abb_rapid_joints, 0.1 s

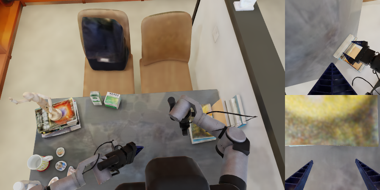R joints -63 -39 57 -80 -56 95 50, 404 -215 71, -1 -30 -95, -100 0 1, 99. L joints -11 65 -46 -135 34 30 -33, 274 50 134, 41 -66 -63, 65 -27 71, 0. Camera 80 57 1268, 41 -2 -91, -6 -100 0
T_ROB_R: MoveAbsJ [-63.1,-39.4,57.4,-79.8,-56.1,94.7,50.5], vmax, fine, tool0;
T_ROB_R: g_MoveTo 99.3;
T_ROB_L: MoveAbsJ [-11.4,65.2,-46.3,-134.9,34.3,29.8,-33.2], vmax, fine, tool0;
T_ROB_L: g_MoveTo 0.0;

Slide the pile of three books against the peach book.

T_ROB_R: MoveAbsJ [-65.7,-41.5,54.7,-88.1,-59.4,101.4,54.9], vmax, fine, tool0;
T_ROB_R: g_MoveTo 99.6;
